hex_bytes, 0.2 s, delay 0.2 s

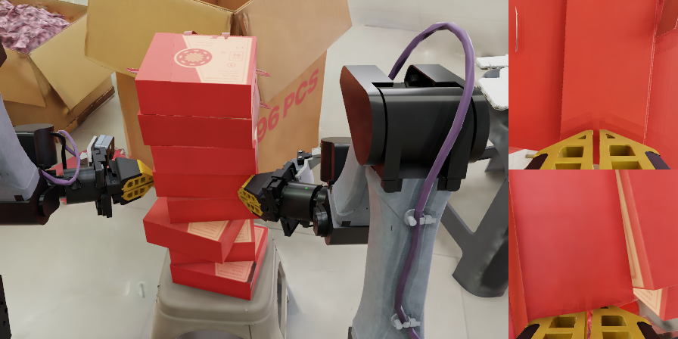R -10 561 555, -82 30 48, 27 95 -14, 0. L -173 558 586, 92 17 35, 15 -99 8, 0. Camera 618, 0 68 74, 100 -1 0

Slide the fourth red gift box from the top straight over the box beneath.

82A8097E280482180DFFF7D180C81B8107E480DFFF
